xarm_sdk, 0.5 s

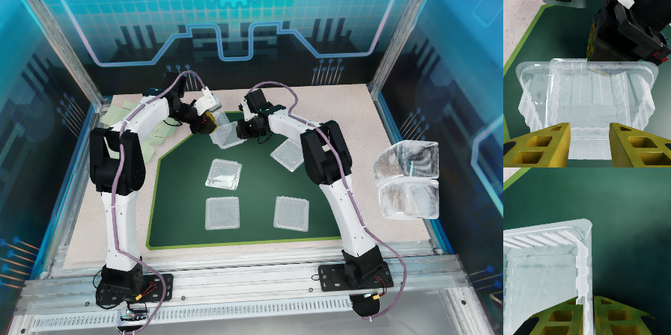R 527 -6 18, 40 44 -80, 33 -89 -32, 5. L 501 89 109, 23 -66 -72, -94 -35 1, 27. Camera -136 -6 824, 53 -3 -85, -6 -100 0
right.set_servo_cartesian([527.5, -6.2, 18.2, -158.2, -30.1, 9.1])
right.set_gripper_position(48)
left.set_servo_cartesian([500.6, 89.1, 108.6, 179.0, -44.1, -69.0])
left.set_gripper_position(246)

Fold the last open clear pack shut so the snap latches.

right.set_servo_cartesian([529.2, -6.6, 23.1, -158.4, -30.6, 9.3])
right.set_gripper_position(284)
left.set_gripper_position(254)
